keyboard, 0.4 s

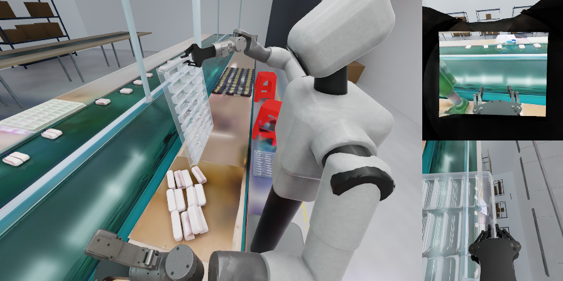R -111 162 738, -88 14 -45, -18 -98 5, 12. L -294 485 132, -96 26 10, 10 0 99, 72. Camera 684, 0 62 79, 100 0 0

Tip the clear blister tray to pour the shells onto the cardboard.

R> a4 f8 w37 k2 e7 l6 x12
